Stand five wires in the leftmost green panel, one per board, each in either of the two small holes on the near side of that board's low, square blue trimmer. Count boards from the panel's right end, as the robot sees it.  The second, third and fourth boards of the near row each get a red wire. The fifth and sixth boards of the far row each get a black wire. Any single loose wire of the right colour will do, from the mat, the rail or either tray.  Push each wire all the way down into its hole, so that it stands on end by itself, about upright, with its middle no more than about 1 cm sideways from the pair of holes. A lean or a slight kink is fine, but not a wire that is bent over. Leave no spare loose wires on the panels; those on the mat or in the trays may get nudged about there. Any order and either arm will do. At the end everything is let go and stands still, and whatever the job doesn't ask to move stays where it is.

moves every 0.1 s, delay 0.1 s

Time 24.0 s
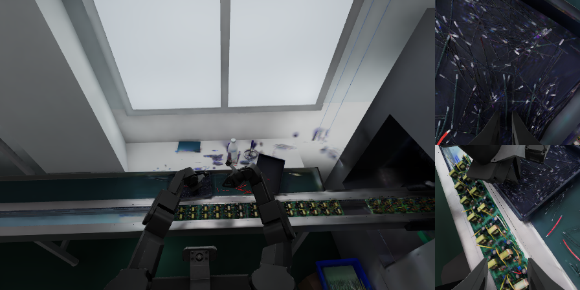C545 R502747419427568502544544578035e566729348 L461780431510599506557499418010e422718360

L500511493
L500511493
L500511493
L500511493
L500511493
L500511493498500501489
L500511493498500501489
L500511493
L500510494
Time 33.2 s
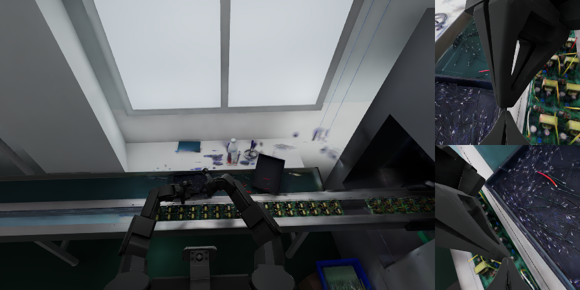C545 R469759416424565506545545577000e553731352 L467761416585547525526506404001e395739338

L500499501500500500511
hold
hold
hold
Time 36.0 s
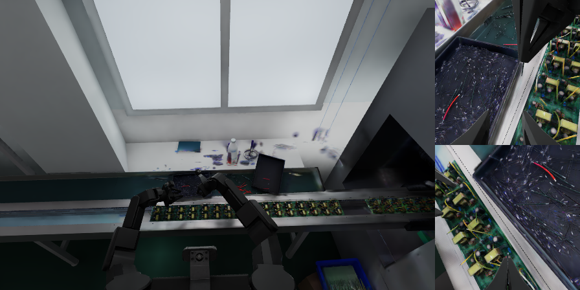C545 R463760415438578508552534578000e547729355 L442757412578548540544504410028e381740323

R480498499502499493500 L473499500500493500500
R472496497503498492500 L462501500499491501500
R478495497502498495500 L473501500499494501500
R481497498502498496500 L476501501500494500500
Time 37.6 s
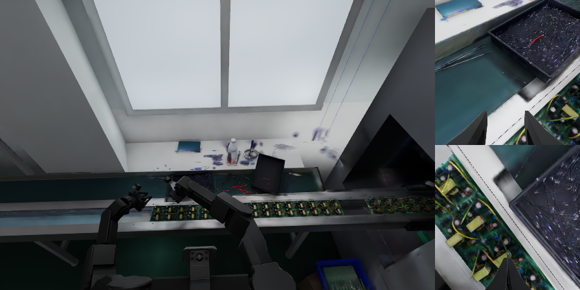C545 R437765409469594512557509581000e520716363 L400760413553552567579499439033e368739305

R498512499 L498502500500495501500
R498512496e496496501 L503502499
R496514492e497498501 L504502501
R500513494 L504502501
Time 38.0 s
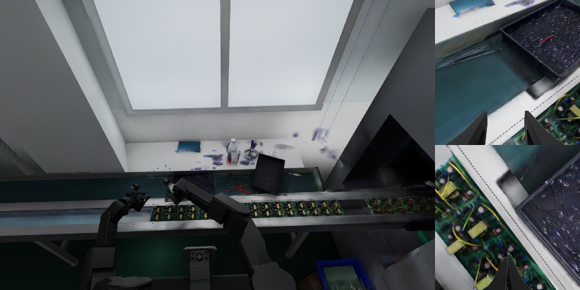C545 R435768408470595513558508581000e518715363 L397759413548552571583500444033e368740303

R500508498 L503502501
R500509497 L504502501
R501511495 L504501501
R502513495 L503501501
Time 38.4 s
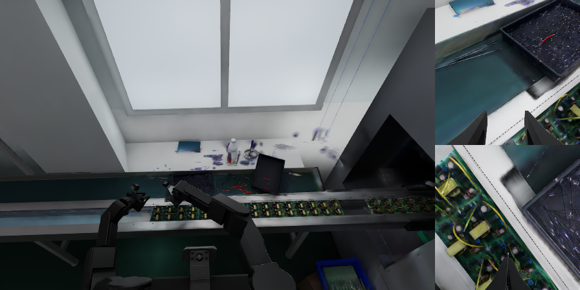C545 R435770407470594513558507581000e518716363 L398760413548552570583500444033e368740303

R501513495
R501509496e499499500
R501507497e499498501
R501503499
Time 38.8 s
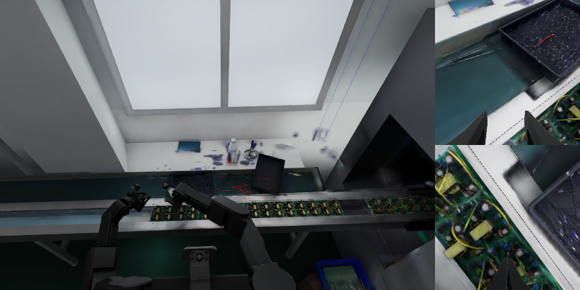C545 R434774405470595512557507582000e517716362 L398760413548552570583500444033e368741303

R502499502
R501499502
R502499502
R502500502
R502499502
R502499502
R502499502
R502500501
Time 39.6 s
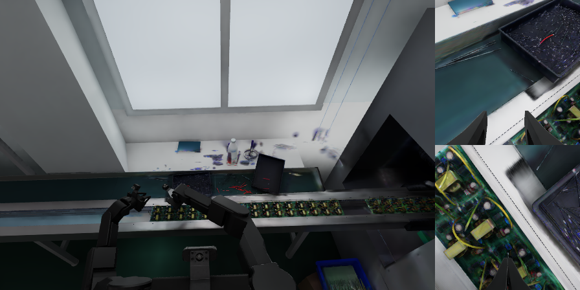C545 R434774405470595513557507582000e517716363 L398760413548552570583500444033e368741303

hold
hold
hold
hold
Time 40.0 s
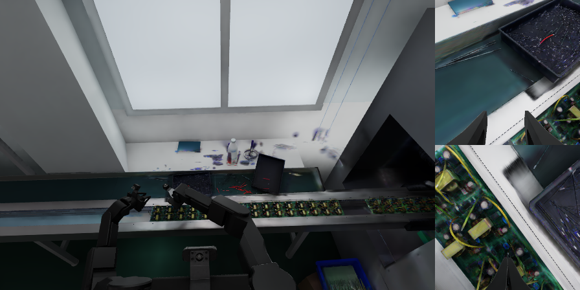C545 R435774406471595513557507582000e517716363 L398760413548552570583500444033e368741303

R500503499
R500506497499501500500
R500509496498502500500
R500511495498502500500
R499511495
R499513493498502501500
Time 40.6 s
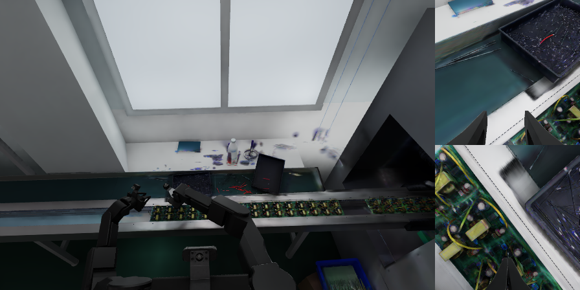C545 R435774406471595514559507580000e517716362 L398760413548552570583500444033e368741303

R499514491497502501500
R499514490
R499512493
R499509494
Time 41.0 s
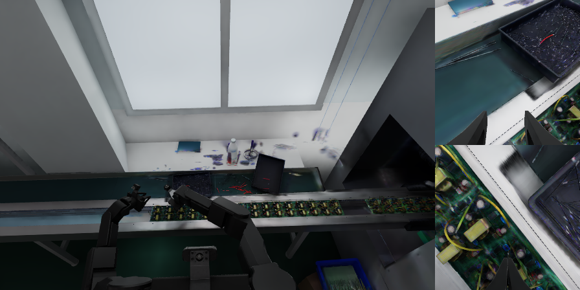C545 R435777405470595513560508579000e517718362 L398760413548552570583500444033e368741303

R500508494
R499508494
R499508494
R499508494
R499506496
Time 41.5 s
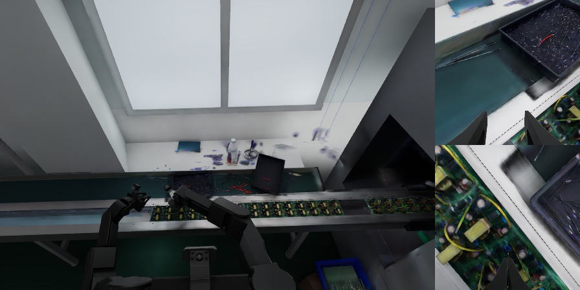C545 R435778404470595513561509579000e517718362 L398760413548552570583500444033e368741303

R499502499
hold
R498499499
hold
R500501499500501500500
R501503498499502499500
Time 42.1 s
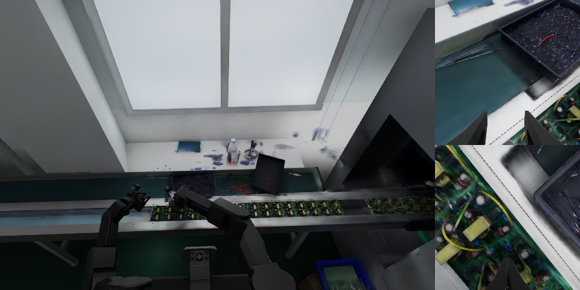C545 R436779404471595512561509579000e517719361 L398760413548552570583500444033e368741303

R500504497
R499503497
R500503498500501501500
R499504498
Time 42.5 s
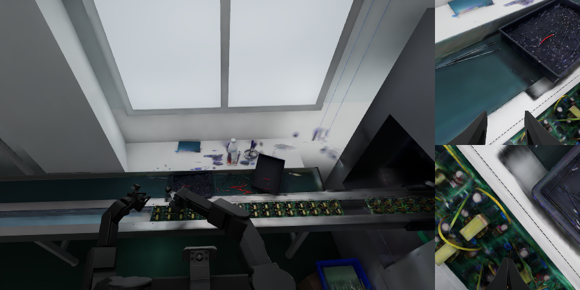C545 R436780404471595512563509577000e517720361 L398760413548552570583500444033e368741303

R499503497
R499501498
hold
R499500498
R499500498
R498500498
R499500498
R499500499
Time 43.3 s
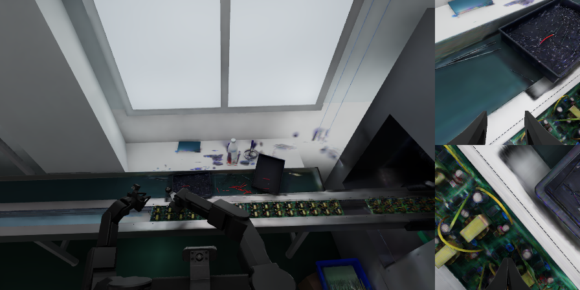C545 R436781403471595512563510577000e517720361 L398760413548552570583500444033e368741303

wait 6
R500500501
R500501501500501500500
R501502501
R501503501
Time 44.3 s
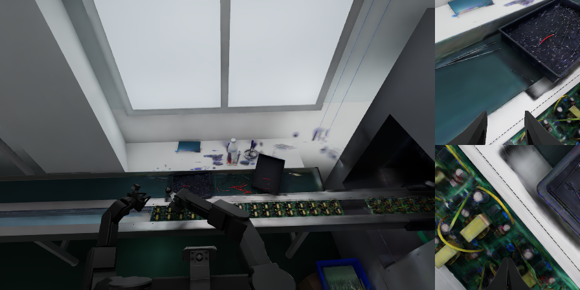C545 R436781403471595512563510577000e517721360 L398760413548552570583500444033e368741303

R501503500
R501503500
R501503500
R501502500
R501503500
R501503500
R501502500
hold
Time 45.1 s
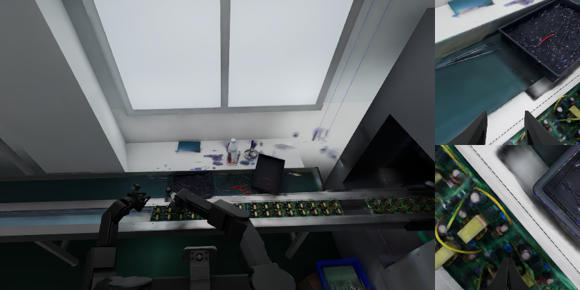C545 R436782403471595512564510576000e517721360 L398760413548552570583500444033e368741303

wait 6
R499501499
R499502499501501501500
R499502499
R499501498
R500501498
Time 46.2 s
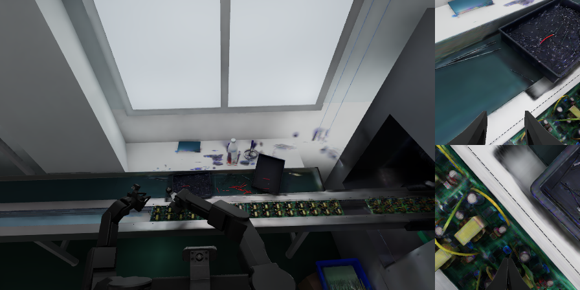C545 R436782404470595513564510576000e517721360 L398760413548552570583500444033e368741303

R500501498
R500501498
hold
hold
hold
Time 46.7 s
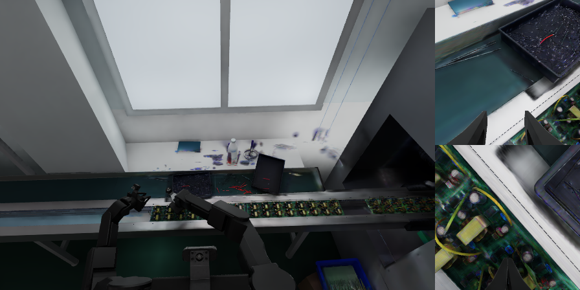C545 R436782403470595513564510576000e517722360 L398760413548552570583500444033e368740304

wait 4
R500500500500500500515 L503500500496502504500
R500500500500500500515 L506501501493505508500
R500494500500500500512 L520495507492509511500
R501487502 L529492511491510513500
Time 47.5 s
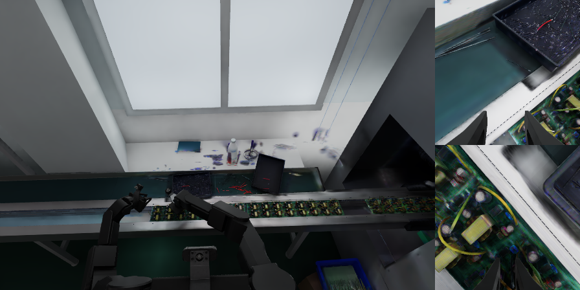C545 R435783402470595512564510576013e518722360 L400762412546563563580502440033e369740306

R501476503 L538493512491510512500
R503468505 L546498511491510510500
R514461512501500505505 L549500511492509508500
R522458516501499508505 L545501512492508508500
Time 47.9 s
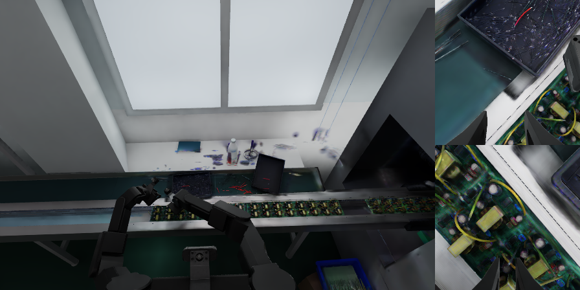C545 R436775400469594510563513577016e523721360 L416762416540580545569506428033e375736322

R544459522501499510506 L543502512492507509500
R557460522500499512500 L542503512492506509500
R566461525501501511505 L543504511492507509500
R565462525501501510500 L542505511492507510500e526480537
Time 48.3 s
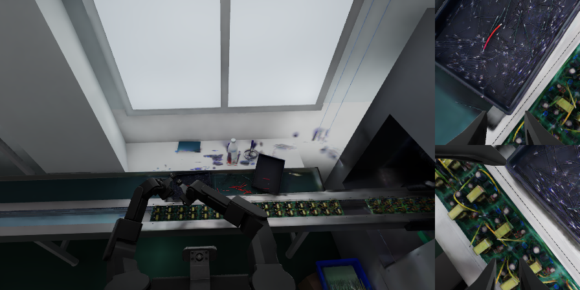C545 R452765405457590507559523578021e540720361 L431763419534588533562506422033e384734334

R561463522501499509505 L541506512492507510500e527475538
R562464523501500509500 L538507511491507511500
R566466525501501510506 L539511510489507511500
R568468525501501510505 L540515509489508512500
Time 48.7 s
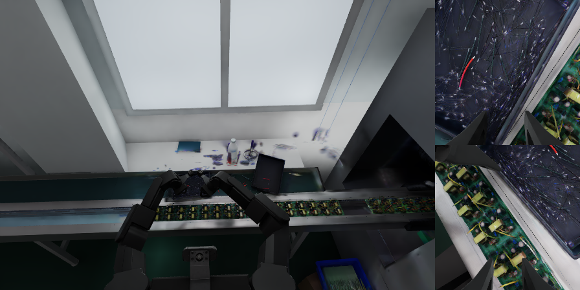C545 R478753411442582502550533580026e562717357 L450766424522596517551503414033e398725350

R562473525500502509506 L530517509490507511500e542467532
R555476524499503508500e527479495 L520518507491505510500e538466527
R539481519499502509505e517482498 L503518506494501508500
R531485516500501508500 L497518504497498504500
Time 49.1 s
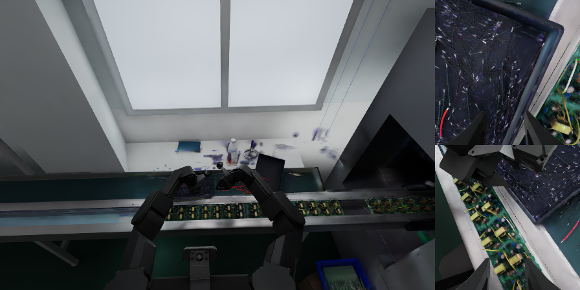C545 R497746417431573500544541580032e573713354 L462772426512599505543500410033e412716360

R518492511499502505500 L494513501499498502500
R510494509500503501500 L495505500
R505491506 L497502500
R505491506 L497501500
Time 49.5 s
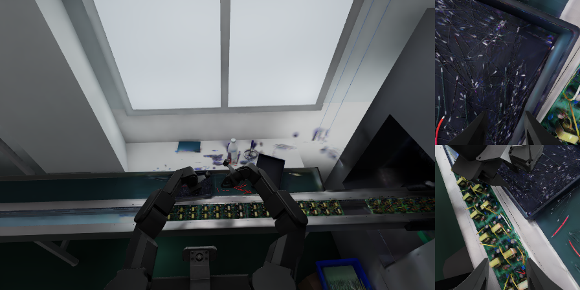C545 R500746418429570499543544579033e575711354 L462774427511599505544499410033e415715361

R505491506 L497501500
R505491506 L497501500
R505492505 L497501500
R503493504 L498501500
R501497502
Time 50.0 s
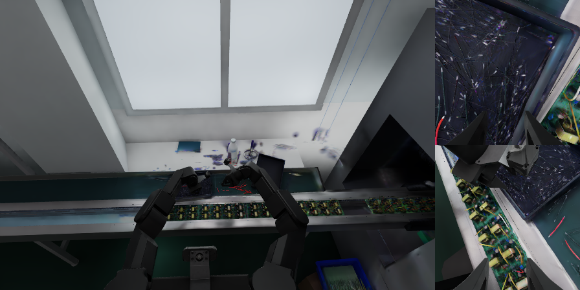C545 R501745420429570500543543579033e575711354 L462774427511599505544499410033e415715361

hold
hold
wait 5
L501503502500501501483
L503506503500502501483
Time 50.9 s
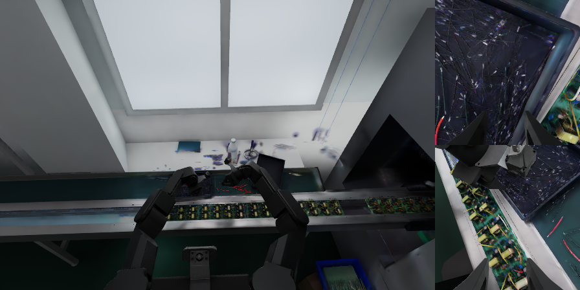C545 R501744420429570500543543579033e576710354 L462775427510599505544500410029e415715361

L502505502499501500491
L506500504499501500495
L506500505500502500495
L505500505
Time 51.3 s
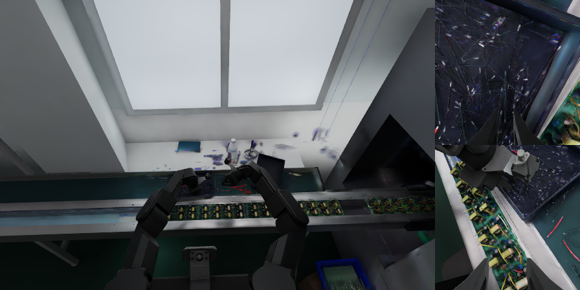C545 R501744420429570500543543579033e576710354 L462778427510599504541499409010e418713362

L503502502
L500504502
L501501502
L502498501
